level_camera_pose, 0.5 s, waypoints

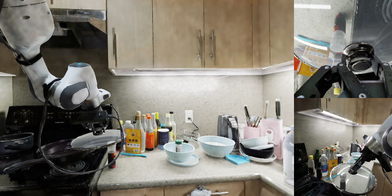R -241 161 703, 0 82 57, -99 7 -10, 46. Camera 387, 0 1 100, 100 2 0
R440540426500582557401507490046

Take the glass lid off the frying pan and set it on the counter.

R481548409524580555405507532006
